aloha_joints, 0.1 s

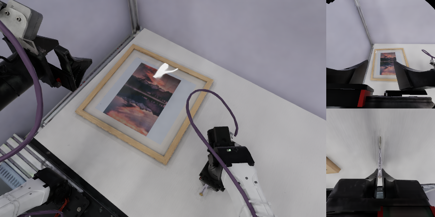R joints 36 119 90 -59 5 38, 298 -76 37, 8 -4 -100, -2 -100 4, 12. L joints 3 50 76 -35 -3 5, 282 339 410, 98 12 -16, 11 -99 -10, 88. Camera 137 -6 756, 37 26 -89, 57 -82 0
[0.054, 0.869, 1.325, -0.607, -0.058, 0.093, 1.00, 0.625, 2.076, 1.577, -1.026, 0.095, 0.659, 0.14]

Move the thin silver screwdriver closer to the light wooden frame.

[0.054, 0.869, 1.325, -0.607, -0.058, 0.093, 1.00, 0.703, 2.023, 1.621, -1.079, 0.076, 0.465, 0.00]
